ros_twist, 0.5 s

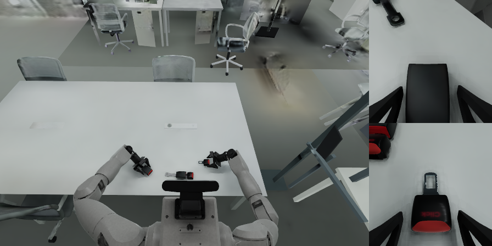R 576 -178 28, 3 77 -64, 100 -3 0, 71. L 511 301 21, -46 -62 -64, -80 59 1, 71. Camera -43 25 1311, 62 -1 -79, 0 -100 1

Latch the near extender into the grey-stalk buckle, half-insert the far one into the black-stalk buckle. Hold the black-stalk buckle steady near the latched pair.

right_twist: {linear: {x: 0.001, y: 0.007, z: -0.012}, angular: {x: 0.00, y: 0.00, z: 0.00}}
right_gripper: {position: 0.072}
left_twist: {linear: {x: 0.000, y: -0.007, z: -0.008}, angular: {x: -0.01, y: -0.01, z: 0.01}}
left_gripper: {position: 0.072}
